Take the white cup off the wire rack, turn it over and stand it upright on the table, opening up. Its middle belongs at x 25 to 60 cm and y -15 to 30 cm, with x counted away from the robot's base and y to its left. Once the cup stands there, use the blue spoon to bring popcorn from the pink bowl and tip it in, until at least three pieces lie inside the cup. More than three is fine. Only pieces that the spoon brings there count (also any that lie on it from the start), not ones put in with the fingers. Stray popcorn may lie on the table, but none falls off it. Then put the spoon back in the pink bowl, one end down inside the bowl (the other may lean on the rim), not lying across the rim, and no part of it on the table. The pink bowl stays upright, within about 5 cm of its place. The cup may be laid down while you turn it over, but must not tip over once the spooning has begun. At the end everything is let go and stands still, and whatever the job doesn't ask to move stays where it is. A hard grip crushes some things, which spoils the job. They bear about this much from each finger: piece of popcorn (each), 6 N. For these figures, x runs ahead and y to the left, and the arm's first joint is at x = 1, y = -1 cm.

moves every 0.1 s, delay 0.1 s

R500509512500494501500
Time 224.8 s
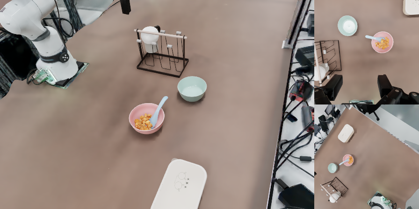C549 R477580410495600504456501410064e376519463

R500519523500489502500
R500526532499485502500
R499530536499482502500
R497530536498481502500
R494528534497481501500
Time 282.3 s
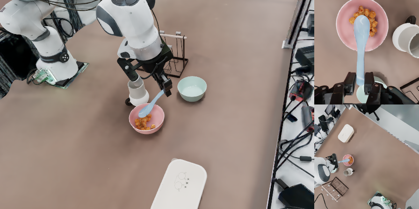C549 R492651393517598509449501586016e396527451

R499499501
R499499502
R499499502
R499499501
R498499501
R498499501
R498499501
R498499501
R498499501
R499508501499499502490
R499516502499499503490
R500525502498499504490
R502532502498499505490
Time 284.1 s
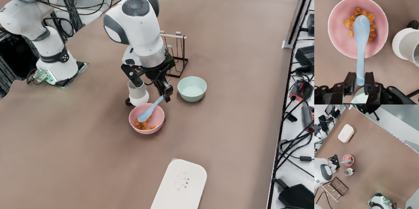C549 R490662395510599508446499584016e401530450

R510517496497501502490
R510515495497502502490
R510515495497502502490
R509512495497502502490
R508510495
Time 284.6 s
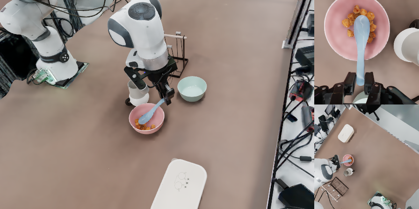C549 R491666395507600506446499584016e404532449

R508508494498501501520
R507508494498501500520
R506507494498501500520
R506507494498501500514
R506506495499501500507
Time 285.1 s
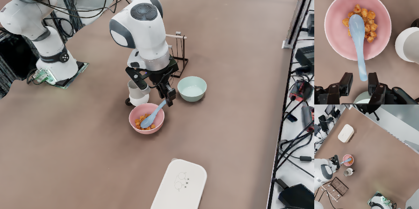C549 R491667395507600505446499584032e405533449

R505505497
R503502498
hold
hold
R500498501
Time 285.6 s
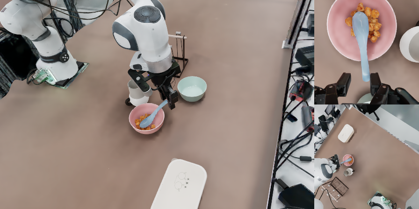C549 R493668393507600504447500585036e407534449

R500499502
R500499502
R498487502
R497474502
R494458503500500500507
R490446506501500501507
R484434509501500501527
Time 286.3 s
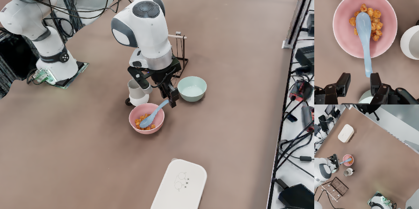C549 R494663392508600503447501585040e405532450

R479428511501500502521
R480446510500499502519
R483466508500499502512
R485487507500499502505
R486500506500499503500
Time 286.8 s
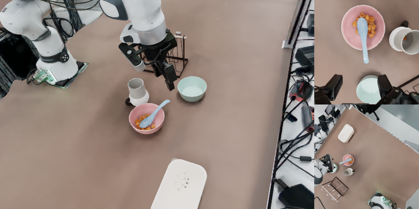C549 R492642394510599504448502585064e395526454

R486504505500499503500
R488502504500499503500
R491500503
R494497502
R496496502
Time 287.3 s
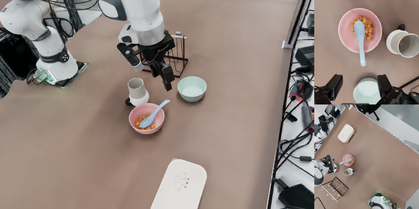C549 R490644395507600504447500585064e394526454

R498496501
R499498501
hold
hold
hold
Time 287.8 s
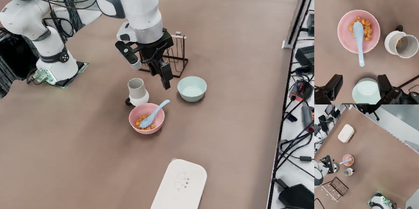C549 R489643395507600504447500585064e393525455

hold
hold
hold
hold
hold
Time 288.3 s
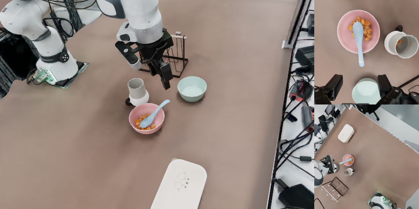C549 R488643395507600504447500585064e393525455

hold
hold
hold
hold
hold
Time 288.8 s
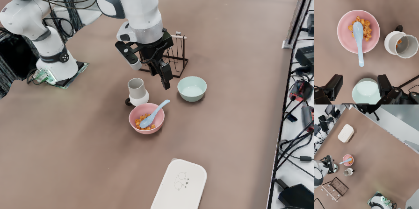C549 R488643395507600504447500585064e393525455

done
